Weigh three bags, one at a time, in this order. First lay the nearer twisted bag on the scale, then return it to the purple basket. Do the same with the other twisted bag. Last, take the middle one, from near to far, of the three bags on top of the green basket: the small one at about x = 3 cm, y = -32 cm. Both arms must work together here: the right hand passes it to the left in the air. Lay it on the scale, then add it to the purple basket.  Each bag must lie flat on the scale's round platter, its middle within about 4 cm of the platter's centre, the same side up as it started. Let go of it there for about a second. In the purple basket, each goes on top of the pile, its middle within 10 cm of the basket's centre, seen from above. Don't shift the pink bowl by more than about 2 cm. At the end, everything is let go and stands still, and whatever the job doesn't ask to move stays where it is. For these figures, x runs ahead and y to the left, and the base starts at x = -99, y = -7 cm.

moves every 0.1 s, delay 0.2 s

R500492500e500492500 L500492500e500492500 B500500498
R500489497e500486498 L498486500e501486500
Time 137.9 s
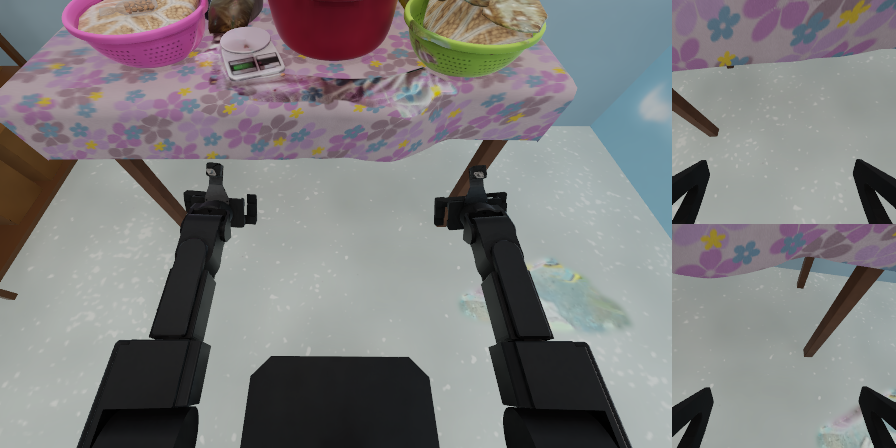C559 R577634347511555583598482498099e581607230 L438634348490555583599514503099e433607231

R500483497e500479498 L498479499e501479500
R500476498e500473499 L499473500e500474500
R500472498e500469499 L499469500e500469500
R500468499e500465499 L499465500e501466500
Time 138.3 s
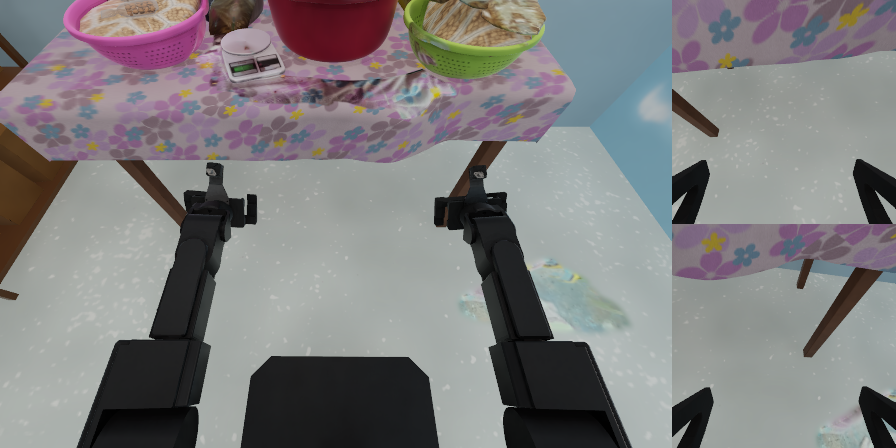C559 R575632348511555582598482498099e579605231 L436632349490555583599514502099e431606232

R499464499e500462499 L499462500e501462500
R499461499e499458499 L499457501e501458500
R498460499e498454499 L498456502e501454500
R499461499e498450499 L499456502e502450500
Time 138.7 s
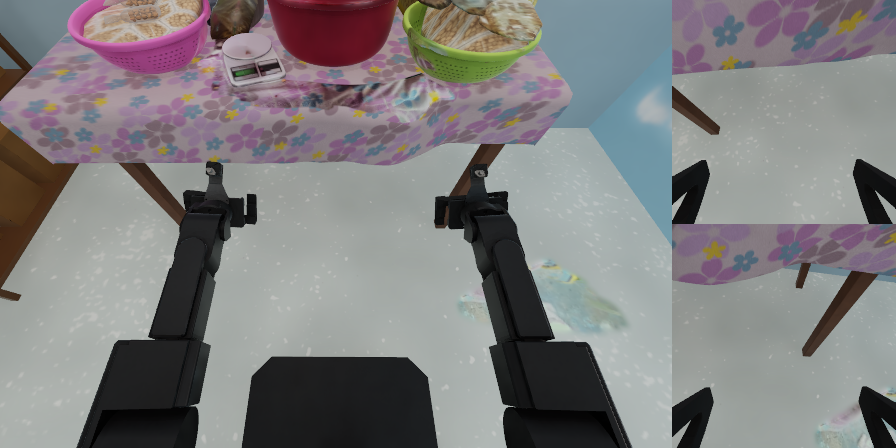C559 R575634345511556582599483498099e579609228 L435635345490556582599514503099e431609228

R500460500e498446499 L500455502e503446500
R501461500e497442498 L500454502e504443500
R501461499e495439498 L500454503e505439500
R501460499e494435498 L499455503e507435499
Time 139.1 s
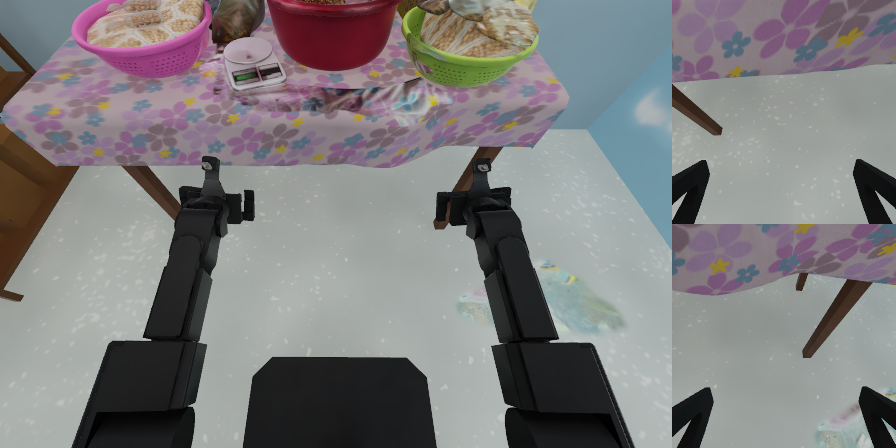C559 R575628346511556582599483498099e580606230 L436628346490556582599514503099e430606230

R501466500e494439498 L500461503e508439499
R500473500e492442498 L500467503e509442499
R500478499e492443498 L499471502e509443499
R500480499e492446498 L499475502e509446499
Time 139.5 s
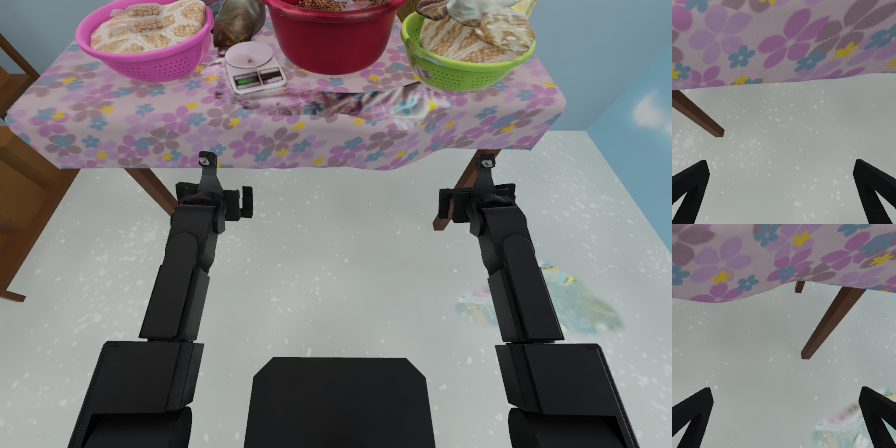C559 R575624347511556582599483498099e581605231 L436624348490556582599514503099e429605231

R500483498e492449498 L499477501e509449499
R500486498e492452498 L499481500e509452499
R500487498e492455498 L498484500e508455499
R501487498e493458498 L499485499e508458499
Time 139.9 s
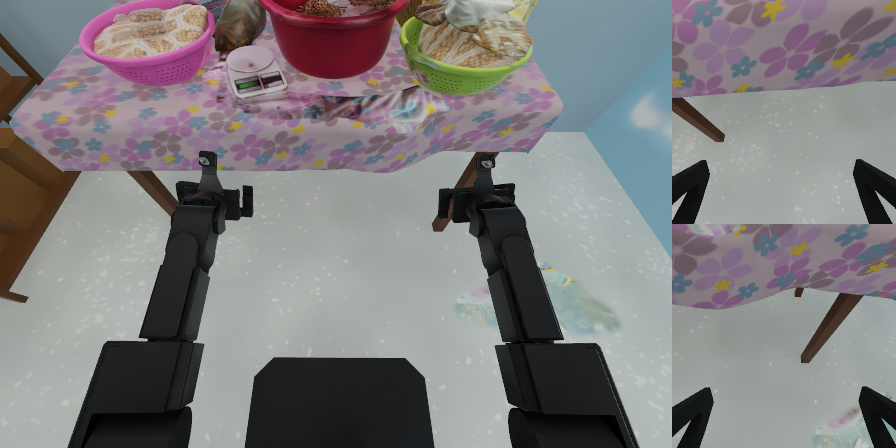C559 R576626348511555583599483498099e582606231 L436626349490554584599514503099e430606232

R501486497e494460498 L500485499e508461499
R499485498e494463498 L500484500e507463499
R498484499e494466499 L499484500e505466499
R498484500e494469500 L498483500e504469499
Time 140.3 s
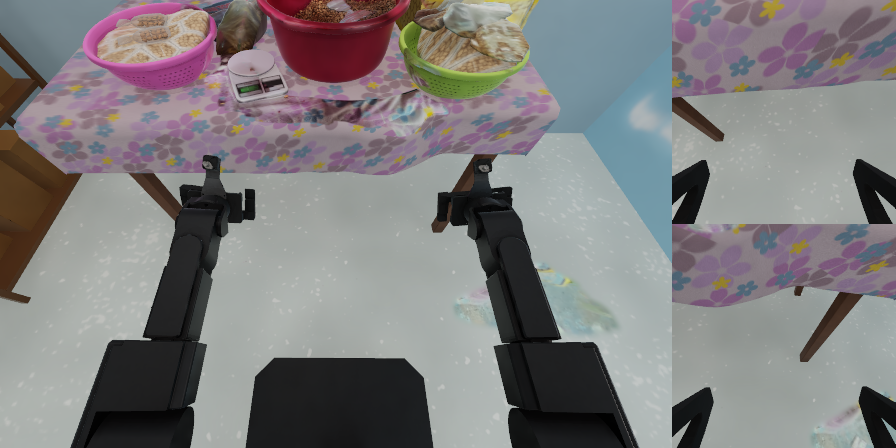C560 R577629347511555583598482499099e583605230 L438629347490555583599514503099e432606230

R498484500e494472500 L499483500e503471499
R500484500e496475499 L500483500e503474499
R501483499e498477499 L500483499e502477499
R501483500e499480500 L500483500e501480499
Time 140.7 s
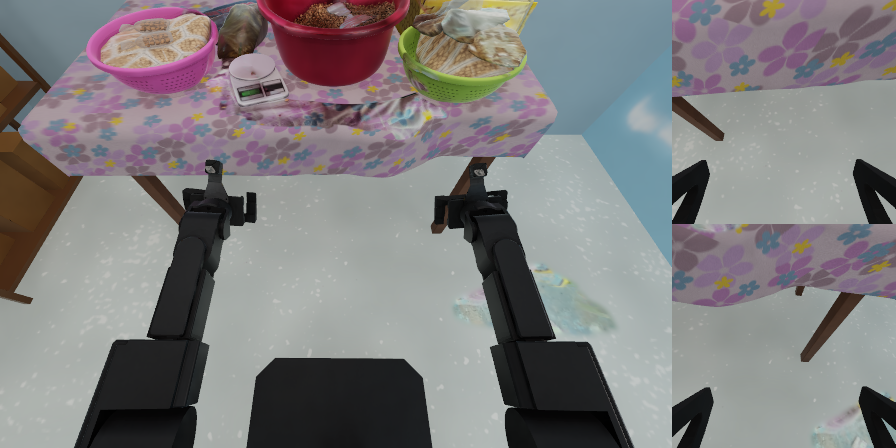C559 R578629346510556582598482500099e584603229 L440629346490555583599514503099e435603229

R500484501e499483500 L500484500e500483500
R500487501e499486500 L500488500e500486500
R500490500e499489500 L500491500e500489500
R500494500 L500494500
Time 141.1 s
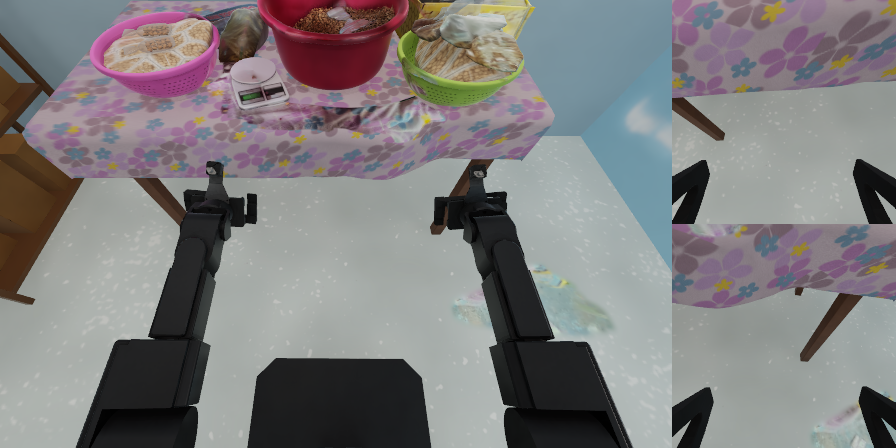C559 R577631352510556582598482500099e583604235 L438630351489555583599514504099e434604234

R500496501 L500495501
R500497501 L500496501
R500497501 L500497501
R500497501 L500498501
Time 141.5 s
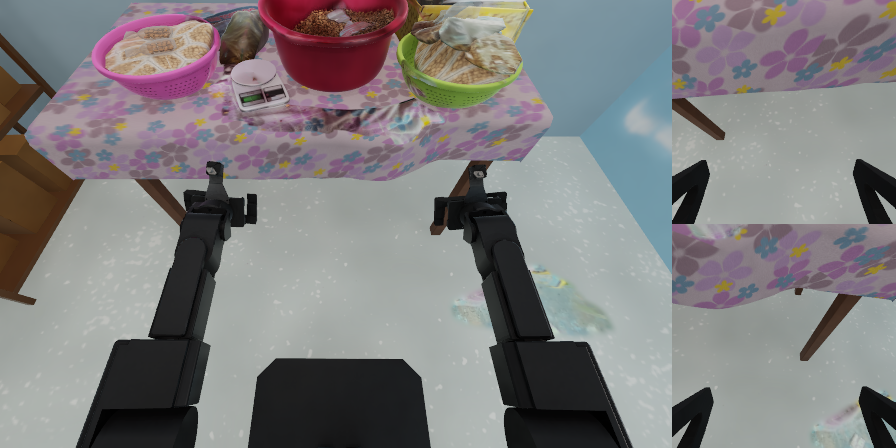C559 R575633353511556582598482499099e580606236 L436632353490556582599514503099e431606236

R500497501 L500498500
R500498501
hold
L501498501
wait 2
R502495498500498499472 L497495498500502500468
R503492497500496499472 L495492496499504501468
R507481494500492498485 L488480494499509503481
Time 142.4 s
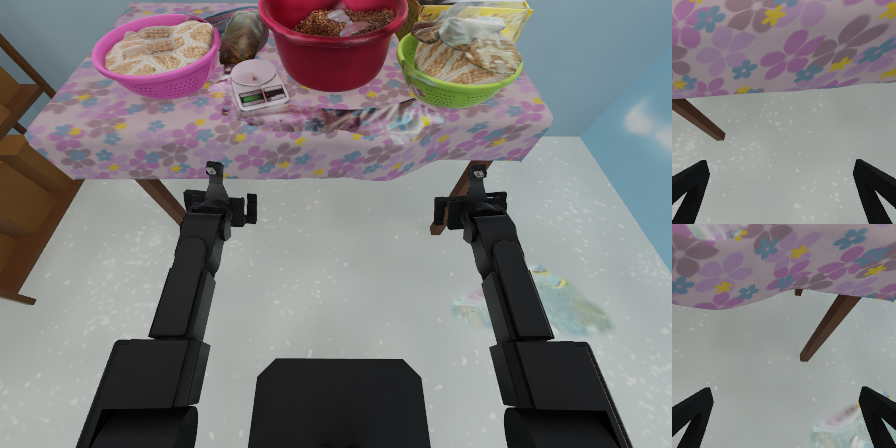C559 R574632353510556582598482500093e581605236 L436632353491556583599513502092e430606236

R515475489499489495500 L484473490498513503500
R523468484499486493500 L475466486498515505500
R521466481498484494500 L474462486499517505500
R522464481499484493500 L473461486499517506500
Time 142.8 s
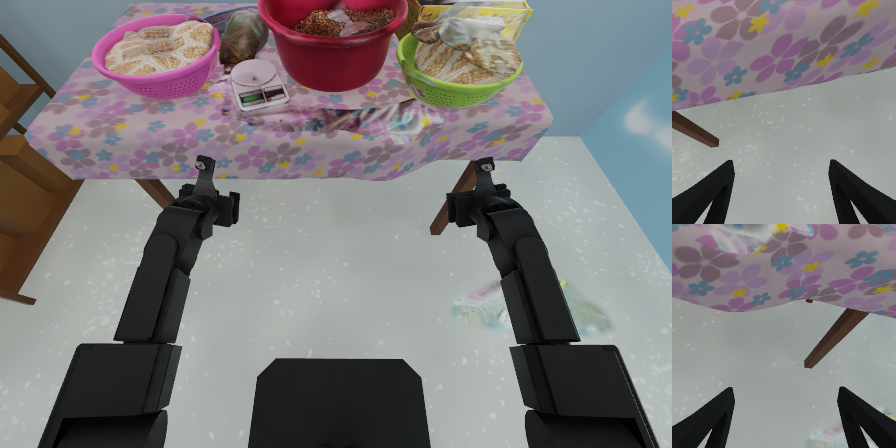C559 R575624351497557582597481517070e590602235 L433625350506560580597514482065e417601234

R520463482500483493500 L474463486498517506500
R519465481499483492500 L476464485497517506500
R521466481498484492500 L474464486497517506500
R520466482498483493500 L475463487498517506500
